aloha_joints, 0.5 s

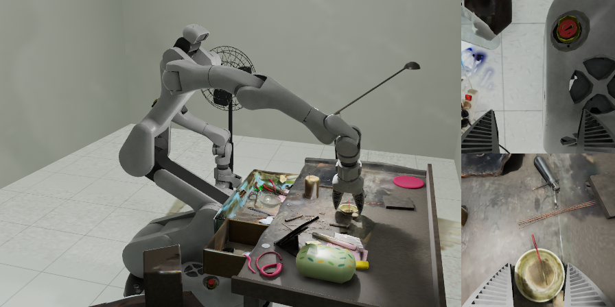R joints 48 -17 -154 -43 84 4 58, 642 -136 24, 4 42 -91, 99 -10 0, 75. L joints 104 6 -7 -122 -2 69 -6, 20 290 -297, 0 0 -100, 0 -100 0, 119. Base. Camera 693 -1721 791, -28 90 -34, 95 30 0
[1.818, 0.101, -0.115, -2.138, -0.041, 1.200, -0.111, 0.99, 0.836, -0.297, -2.690, -0.751, 1.467, 0.070, 1.020, 0.63, 0.000, 0.000, 0.000]

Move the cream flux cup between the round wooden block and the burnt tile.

[1.818, 0.101, -0.115, -2.138, -0.041, 1.200, -0.111, 0.99, 0.834, -0.297, -2.690, -0.745, 1.467, 0.072, 1.022, 0.53, 0.000, 0.000, 0.000]
